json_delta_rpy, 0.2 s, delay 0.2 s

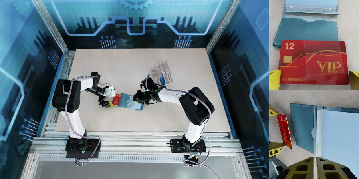R 273 8 51, 10 67 -74, -12 -73 -67, 3. L 295 154 24, -10 -68 -73, -99 13 2, 84. Camera -159 -6 953, 50 1 -87, 1 -100 -1

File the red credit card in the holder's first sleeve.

{"right": {"grip": 0.00}, "left": {"position": {"x": 0.4, "y": -13.7, "z": -0.3}, "rotation": {"roll": 0.6, "pitch": -0.1, "yaw": -0.8}, "grip": 0.79}}
